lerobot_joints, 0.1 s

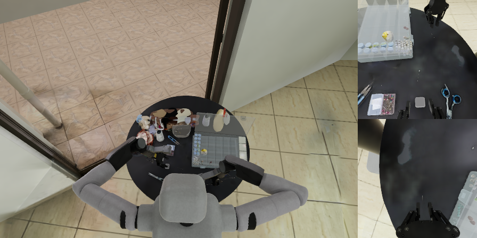R joints 62 70 -84 -131 6 42 65, 245 -164 61, -4 19 -98, 97 25 1, 18. L joints -60 61 78 -103 -27 21 -60, 360 117 77, -7 -56 -83, -99 12 -1, 45. Camera -106 22 1327, 53 1 -85, 1 -100 -1
{"right_j1.pos": 62.3, "right_j2.pos": 70.5, "right_j3.pos": -84.3, "right_j4.pos": -130.9, "right_j5.pos": 5.9, "right_j6.pos": 42.3, "right_j7.pos": 64.6, "right_grip.pos": 26, "left_j1.pos": -60.3, "left_j2.pos": 60.8, "left_j3.pos": 77.8, "left_j4.pos": -103.2, "left_j5.pos": -26.8, "left_j6.pos": 21.0, "left_j7.pos": -60.4, "left_grip.pos": 64}

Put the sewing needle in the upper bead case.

{"right_j1.pos": 62.2, "right_j2.pos": 70.5, "right_j3.pos": -84.5, "right_j4.pos": -130.9, "right_j5.pos": 6.0, "right_j6.pos": 42.4, "right_j7.pos": 64.5, "right_grip.pos": 26, "left_j1.pos": -59.8, "left_j2.pos": 61.5, "left_j3.pos": 78.0, "left_j4.pos": -102.9, "left_j5.pos": -26.6, "left_j6.pos": 20.0, "left_j7.pos": -60.4, "left_grip.pos": 64}
